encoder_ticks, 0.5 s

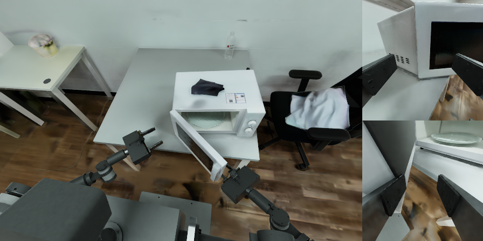R joints 79 -33 51 111 -52 2 -95, 399 -279 803, 63 65 -42, 72 -69 0, 46. L joints -81 -72 142 -113 52 5 -55, 491 76 893, 65 -76 0, -76 -65 -1, 86. Torso joints 501. Base. Camera 129 -188 1642, 53 17 -83, 18 -98 -9
2947,1668,2625,3315,1459,2071,969,46,1130,1230,3663,759,2639,2109,1422,86,501,0,0,2048

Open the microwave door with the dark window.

2998,1683,2434,3410,1425,1950,943,46,1130,1230,3663,759,2639,2109,1422,86,501,0,0,2048
